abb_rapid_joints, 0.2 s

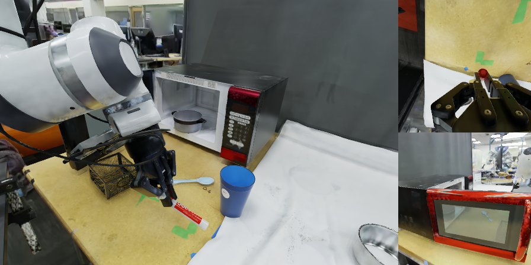R joints 37 35 -45 -145 -54 185 114, 455 -92 108, 19 -36 -91, 87 50 -1, 16. Camera 283 -358 423, 61 66 -44, 76 -65 7
MoveAbsJ [37.4,34.9,-45.5,-145.2,-54.1,184.6,114.2], vmax, fine, tool0;
g_MoveTo 16.0;

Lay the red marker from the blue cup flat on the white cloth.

MoveAbsJ [45.7,51.1,-50.2,-140.9,-49.8,193.9,121.9], vmax, fine, tool0;
g_MoveTo 0.0;
